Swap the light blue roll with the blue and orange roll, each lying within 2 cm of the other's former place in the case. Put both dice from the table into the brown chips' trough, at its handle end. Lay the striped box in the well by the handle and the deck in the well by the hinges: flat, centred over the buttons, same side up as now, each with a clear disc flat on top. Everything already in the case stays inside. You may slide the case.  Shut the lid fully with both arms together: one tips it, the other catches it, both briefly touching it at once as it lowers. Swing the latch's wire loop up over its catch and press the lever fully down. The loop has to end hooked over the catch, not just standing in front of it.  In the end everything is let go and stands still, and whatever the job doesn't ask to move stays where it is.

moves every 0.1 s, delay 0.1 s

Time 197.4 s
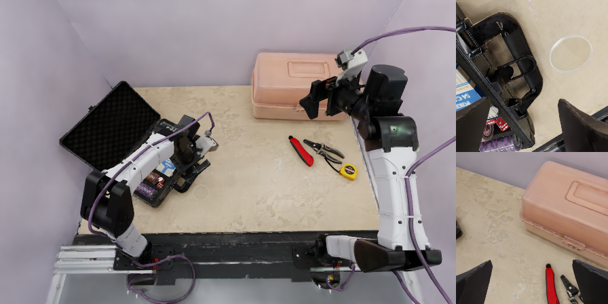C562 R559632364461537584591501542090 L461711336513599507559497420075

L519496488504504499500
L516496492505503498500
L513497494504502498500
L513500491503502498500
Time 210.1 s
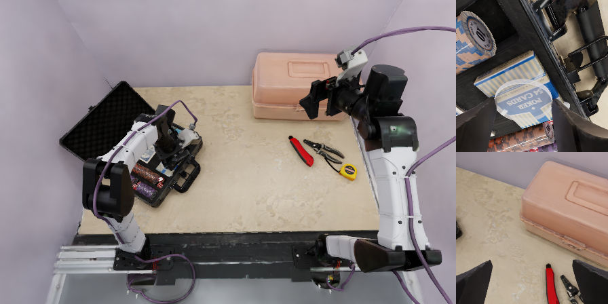C562 R559632364461537584591501542090 L441714352515599507550499413060

L500504500
L499503500
L499503500
L500503500
L500503499
L500502499
L499502499
L499502500
L499502499
L500502499
L500502499
L500502499
L499502500
R500500500500500501470 L499502500500500500516
R500500500500500500470 L499502499500500500516
R500500500500500500479 L500502499500500500516
L501502496
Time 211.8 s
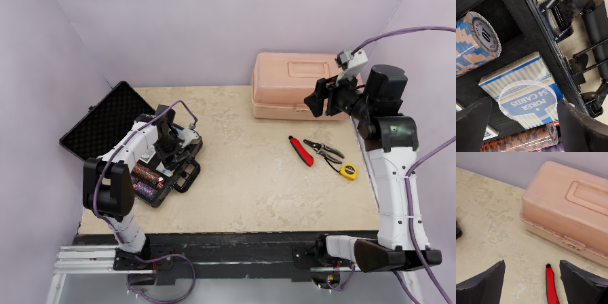C562 R559632364461537584591501542061 L441715353513599509550501413075

L502501495
L502501495
L502501495
R488507494500498501500 L502487495
R476514488500496501500 L502473495
R466521483500494501500 L502459495
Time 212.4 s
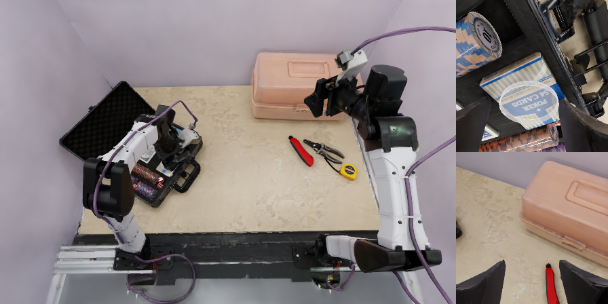C562 R557635363459538583590501544061 L441714353513599508550500413075

R470512485502495501500 L501457498
R473508487504496501500 L497452502502499499500
R473508489505497501500 L492452502502498499500
R467515486503496501500 L489448502503497499500
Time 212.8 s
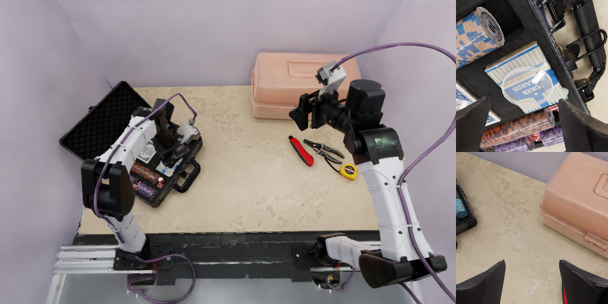C562 R547641358453538579586501551061 L441706353514599506550498413075

R473511488503497501500 L488454502503497499500
R474509490503498501500 L481459504505494498500
R474510490504498502500 L474462506507492496500
R467515487503496502500 L468460510509490495500
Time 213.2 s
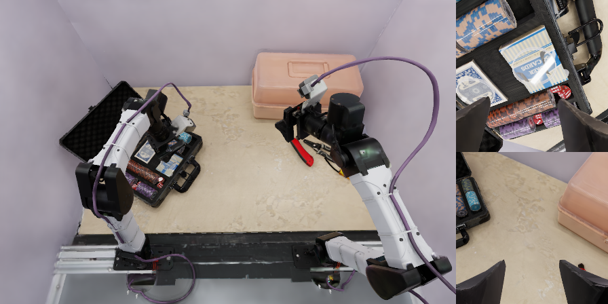C562 R537646353447538576582501557061 L437698354515599508554498416075

R474512489503497502500 L473460511511491495500
R475510491503498502500 L474458513513492495500
R473509490504499502500 L474457513513492495500
R467513486503497502500 L468453515515491494500
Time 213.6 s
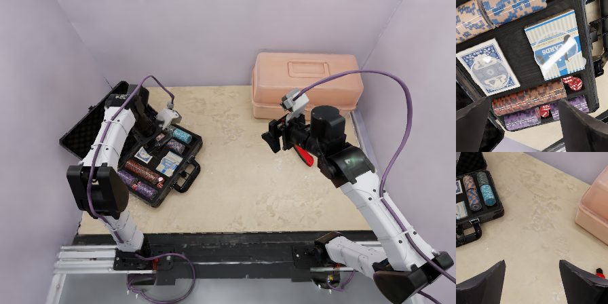C562 R527652348442538572578501562061 L428694358519597514563499423075

R473510489503498502500 L472455514515492496500
R476510491503499503500 L472457512514493496500
R474510492504499503500 L473457512514493496500
R467514487503497503500 L469453516516491495500
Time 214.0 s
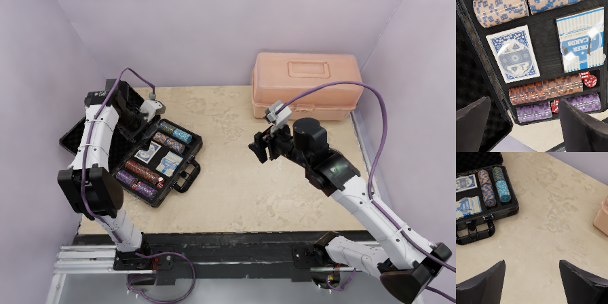C562 R517658343438538568574500567061 L419687362521595524571502430075

R472510489503497503500 L472458513514492496500
R473510492503498503500 L472464513513492496500
R471514493502498502500 L474468515512492495500
R465520489501497502500 L469467518513491495500
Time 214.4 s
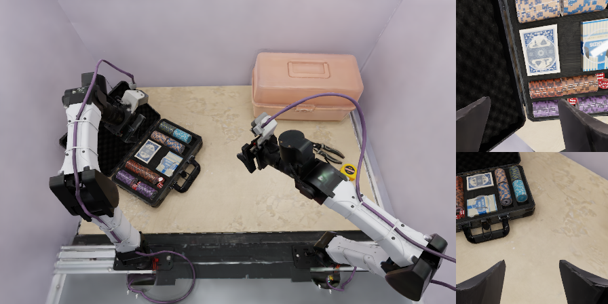C562 R508661337433535565569500572061 L410681366522591535578505437075

R470519491 L472469515512492496500
R471519492501498502500 L472470516513491496500
R470517492502498502500 L472472519514490496500
R464519489502496502500 L467471524515489495500
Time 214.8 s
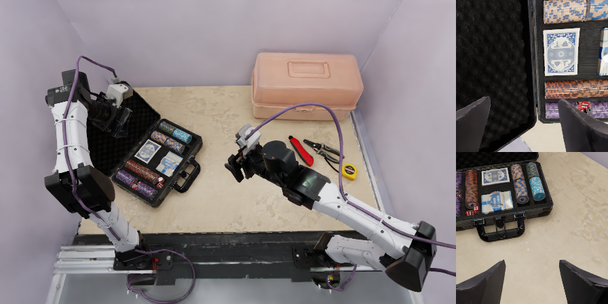C562 R498668333429536560564500577061 L401679370523588542584505445075

R470517491501497502500 L470472523515490497500
R471517491501498502500 L469473525516490497500
R470517491501498503500 L469474526516490497500
R465518488501497503500 L465473529517489497500
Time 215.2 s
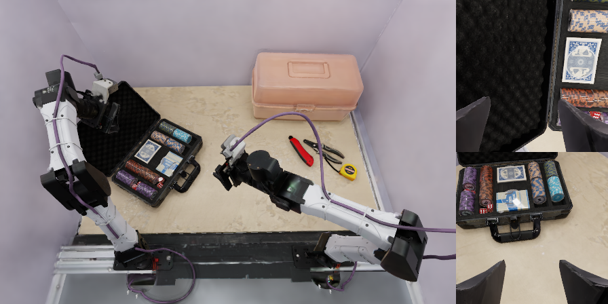C562 R489673328425535556559499581061 L391679375522584550589504454075

R470518489501497502500 L467473527516490498500
R474516491501498502500 L471473524516490498500
R479512494501499502500 L476471522515492499500
R480510494501499503500 L479468521515493500500
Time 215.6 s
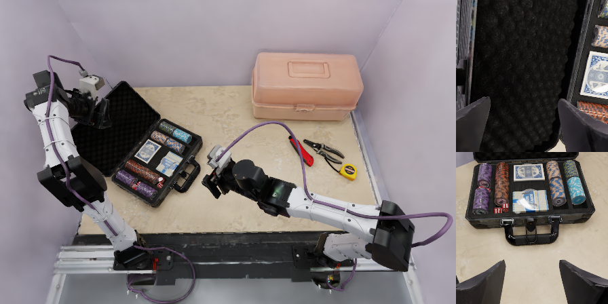C562 R480679324422535551555499584061 L383680381520580557593502464075

R482510495 L479469519514494500500
R485509495501500502500 L480470517514494501500
R488508496 L476471517514494504500
R490507497501500501500 L473471517514494506500
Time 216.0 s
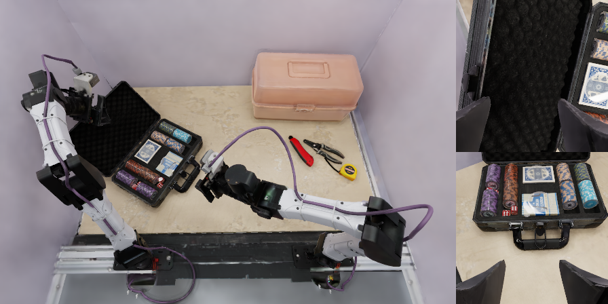C562 R475681322420534549552499585061 L382680383524577559594496467075

R491507498 L471472518514494507500
R491508498 L468472519514493508500
R491508497500500501500 L466472520514493509500
R492506497 L465472520514493511500
